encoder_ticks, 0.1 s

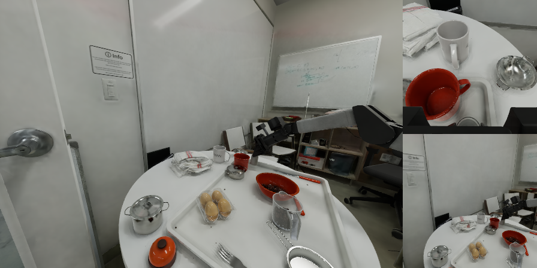R joints -25 166 144 -18 -23 -19, 638 -237 92, 80 5 -60, 7 -100 1, 33. Camera 411 535 400, 62 -74 -25, -76 -64 2
1766,3939,3685,1843,1792,1836,33

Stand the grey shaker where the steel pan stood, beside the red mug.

1764,3945,3666,1861,1784,1833,20
